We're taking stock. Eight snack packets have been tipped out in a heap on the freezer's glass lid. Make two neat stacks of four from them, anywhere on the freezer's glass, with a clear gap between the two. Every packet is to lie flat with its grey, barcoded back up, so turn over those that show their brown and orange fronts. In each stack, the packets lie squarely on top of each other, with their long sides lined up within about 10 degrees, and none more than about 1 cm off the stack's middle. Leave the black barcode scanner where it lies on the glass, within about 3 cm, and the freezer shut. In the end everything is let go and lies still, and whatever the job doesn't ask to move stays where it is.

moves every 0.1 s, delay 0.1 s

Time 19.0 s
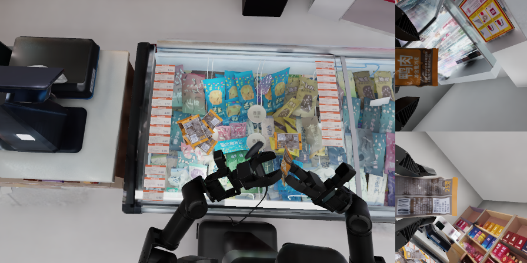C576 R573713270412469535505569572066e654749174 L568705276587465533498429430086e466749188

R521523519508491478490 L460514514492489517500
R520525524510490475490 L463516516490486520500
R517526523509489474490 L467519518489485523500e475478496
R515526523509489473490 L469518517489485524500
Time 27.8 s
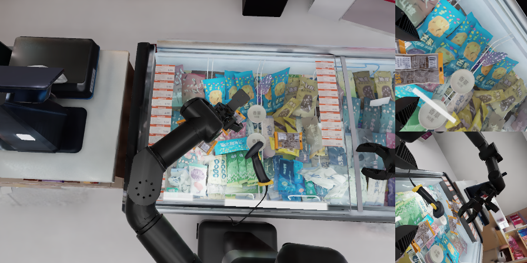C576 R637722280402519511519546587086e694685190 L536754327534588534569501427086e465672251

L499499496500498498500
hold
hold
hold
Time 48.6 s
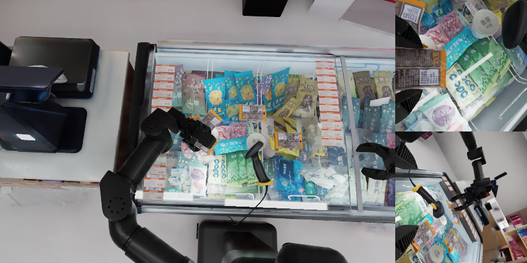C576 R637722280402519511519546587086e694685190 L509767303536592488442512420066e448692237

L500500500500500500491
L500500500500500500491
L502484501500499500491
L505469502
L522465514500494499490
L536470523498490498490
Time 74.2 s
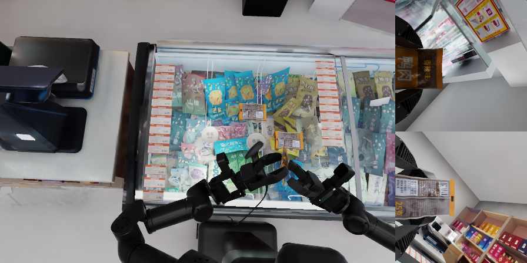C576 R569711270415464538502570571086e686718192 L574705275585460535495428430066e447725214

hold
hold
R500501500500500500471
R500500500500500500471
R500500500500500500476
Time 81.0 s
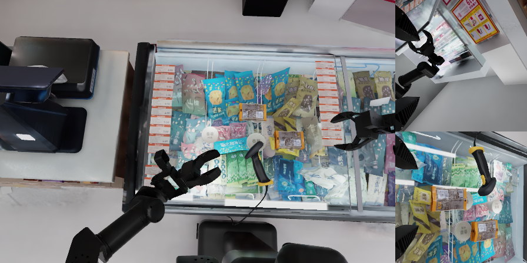C576 R625737304442581498500502600086e683697222 L524705277585460535495429430086e430685195

hold
hold
hold
hold
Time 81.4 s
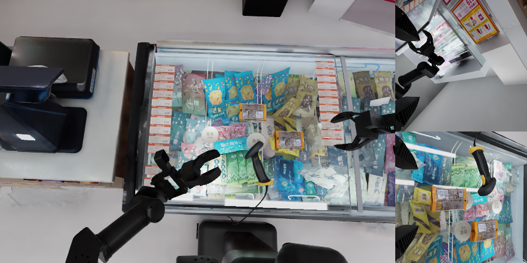C576 R625737304442581498500502600086e683697222 L524705277585460535495429430086e430685195

hold
hold
hold
hold
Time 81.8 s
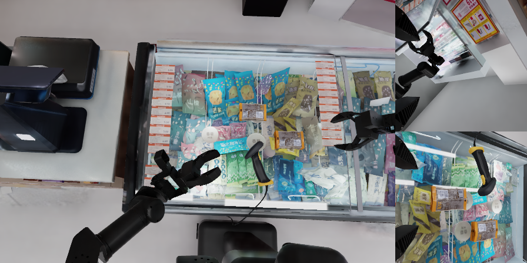C576 R625737304442581498500502600086e683697222 L524705277585460535495429430086e430685195

done
